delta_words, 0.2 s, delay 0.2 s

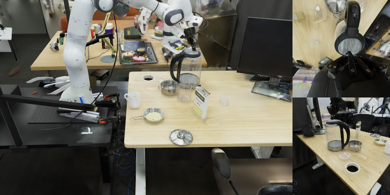R 302 640 1464, 33 94 12, -31 -1 95, 0. Camera 899, 0 57 82, 100 0 0

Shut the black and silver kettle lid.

R right 2 down 20 tipnear 1
